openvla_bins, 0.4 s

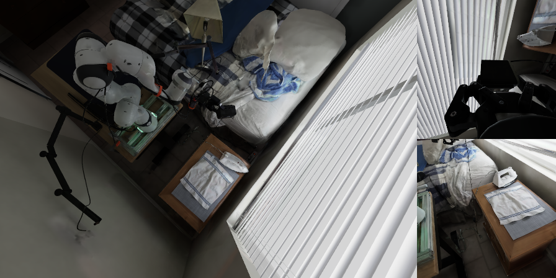R 79 -169 1009, 79 60 14, -28 14 95, 85. Camera 1624, 0 -24 -97

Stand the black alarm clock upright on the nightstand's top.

117 161 102 117 111 139 130
